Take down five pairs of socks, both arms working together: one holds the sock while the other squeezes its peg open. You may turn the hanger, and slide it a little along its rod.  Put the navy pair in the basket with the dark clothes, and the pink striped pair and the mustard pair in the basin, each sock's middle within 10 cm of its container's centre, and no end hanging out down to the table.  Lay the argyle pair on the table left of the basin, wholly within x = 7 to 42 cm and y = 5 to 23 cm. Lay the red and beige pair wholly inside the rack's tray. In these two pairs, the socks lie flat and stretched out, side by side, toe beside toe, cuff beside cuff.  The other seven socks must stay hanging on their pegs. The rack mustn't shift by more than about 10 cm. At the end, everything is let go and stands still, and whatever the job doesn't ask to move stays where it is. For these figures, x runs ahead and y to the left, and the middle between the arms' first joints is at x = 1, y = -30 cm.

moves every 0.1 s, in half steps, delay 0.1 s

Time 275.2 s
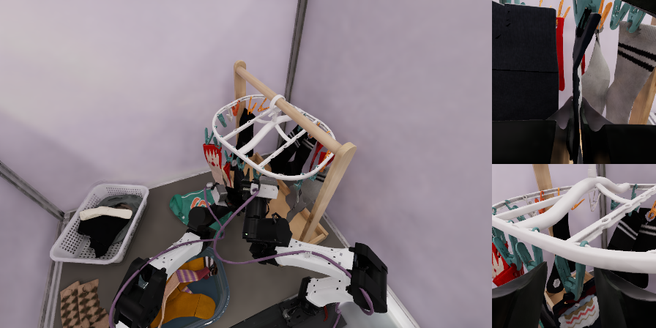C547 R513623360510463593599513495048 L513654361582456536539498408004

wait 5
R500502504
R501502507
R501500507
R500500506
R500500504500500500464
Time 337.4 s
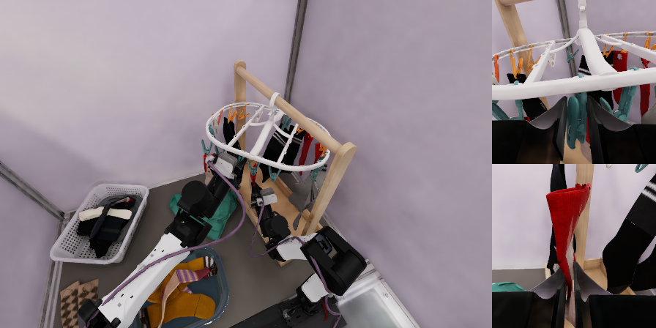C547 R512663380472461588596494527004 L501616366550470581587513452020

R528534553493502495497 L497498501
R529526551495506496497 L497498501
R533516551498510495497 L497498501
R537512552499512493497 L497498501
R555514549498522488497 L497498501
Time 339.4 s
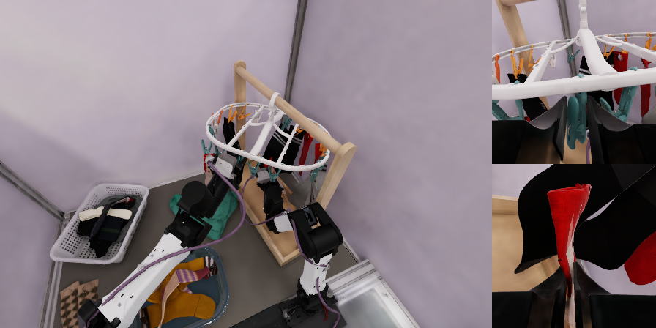C547 R533687410502497600586449497004 L500616366550469581587513452020

R527656518419520449497
R536660508418522447497
R549642492432522455497
R556640486433522453497
R560636486433522448496
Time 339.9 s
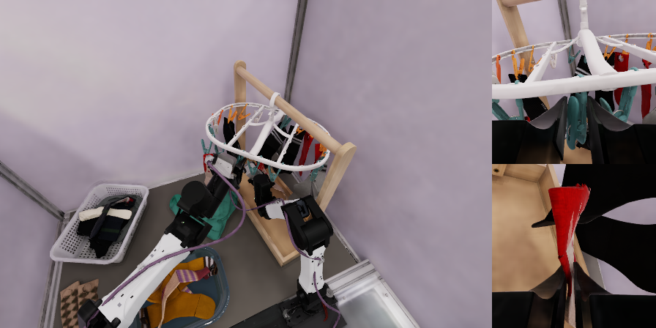C547 R526701417503527596575436515004 L500615366549469581587513452020

R555632497432522446497
R555628499431522443497
R557602487446520454497
R560576480459518463497
R562554471471516471514
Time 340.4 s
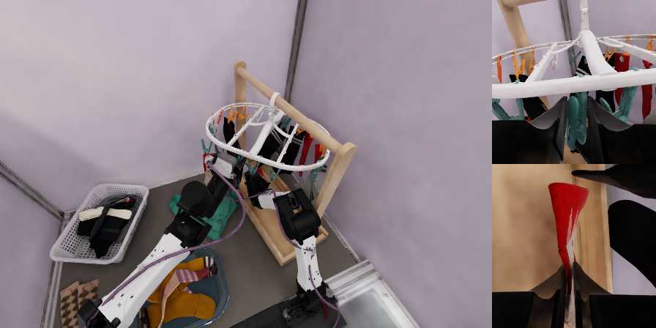C547 R526716420513551585563430532004 L500615366549469581587513453020

R556534480481514477513
R547528487486512481511
R531520493491510485500
R517512496496506490500
R506502502
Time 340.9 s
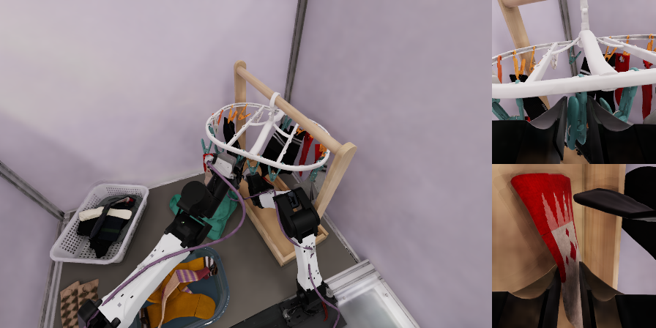C547 R533722417523557579558427536016 L500615366549469581587513453020

R500490506
R496488509
R490478494501500509500
R485466479496500514500
R481456462496498516500
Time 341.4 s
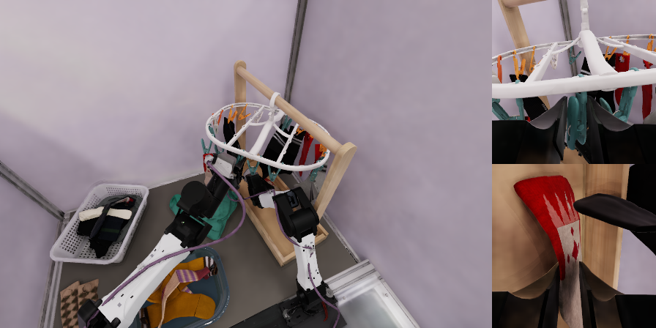C547 R534722416525558578557426536016 L500615366549469581587513453020

R475440455499498517500
R474434454502498516500
R473452450501496513500
R475476446496496509500
R485496453493498506500
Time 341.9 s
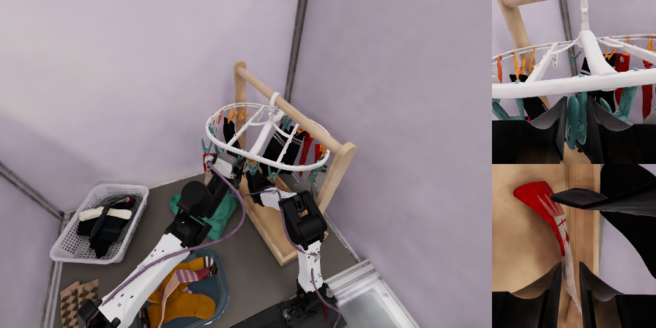C547 R532710412523557579561428534016 L500615366549469581587513453020

R489498459493498506500
R489494463496500505500
R489488463
R488484462
R489482463
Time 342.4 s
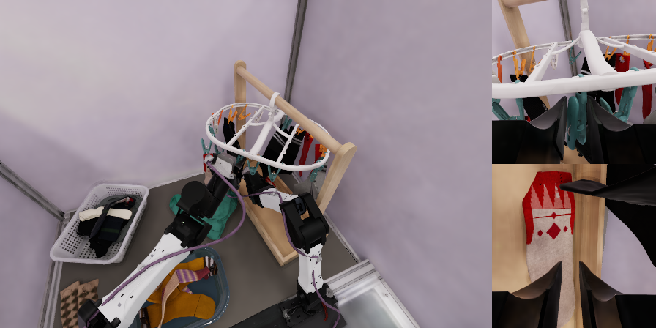C547 R530709409522559578561429536016 L500615366549469581587513453020

R493484465
R494488467
R495494470
R496498472
R496500474
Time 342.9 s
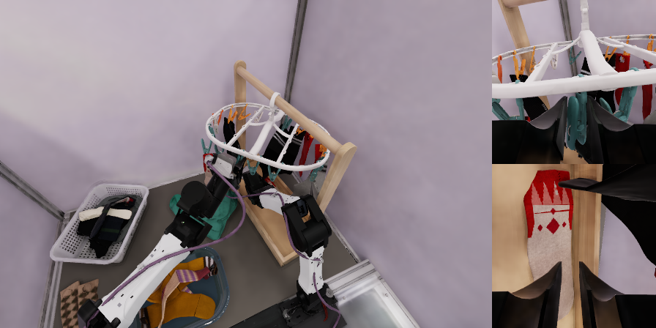C547 R530707407522559578561429536016 L500615366549469581587513453020

R497500477
R496498479
R494498482
R495496491
R497500497
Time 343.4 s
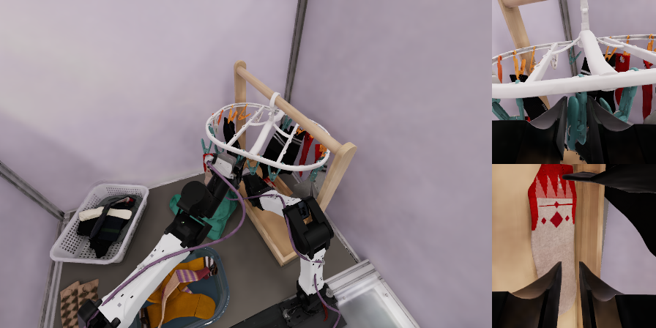C547 R529707404522559578562430536016 L500615366549469581587513453020

hold
R500504500
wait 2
R494510519494500504500
R490518539488502508500
R482524560484502513493 L485496511500496500490
R473532575482502518493 L470492520500490500490
